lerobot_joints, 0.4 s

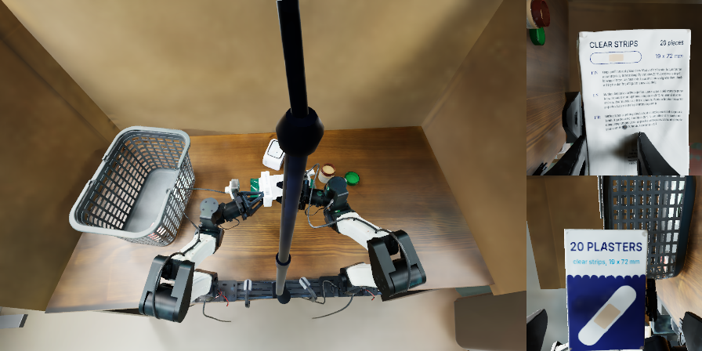R joints 15 79 30 46 -62 90, 277 -19 243, 22 98 -1, -4 0 -100, 96. L joints -13 70 18 54 54 -92, 265 47 233, 39 -92 4, -2 3 100, 31. Camera -124 41 993, 53 0 -85, -3 -100 -2
{"right_j1.pos": 15.0, "right_j2.pos": 78.6, "right_j3.pos": 30.2, "right_j4.pos": 46.1, "right_j5.pos": -62.3, "right_j6.pos": 90.1, "right_grip.pos": 95, "left_j1.pos": -12.6, "left_j2.pos": 70.4, "left_j3.pos": 18.1, "left_j4.pos": 54.2, "left_j5.pos": 53.8, "left_j6.pos": -92.2, "left_grip.pos": 30}

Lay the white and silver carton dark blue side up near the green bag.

{"right_j1.pos": 24.8, "right_j2.pos": 87.2, "right_j3.pos": 38.9, "right_j4.pos": 46.4, "right_j5.pos": -48.4, "right_j6.pos": 89.5, "right_grip.pos": 95, "left_j1.pos": -12.5, "left_j2.pos": 70.4, "left_j3.pos": 18.3, "left_j4.pos": 54.4, "left_j5.pos": 53.4, "left_j6.pos": -92.2, "left_grip.pos": 29}
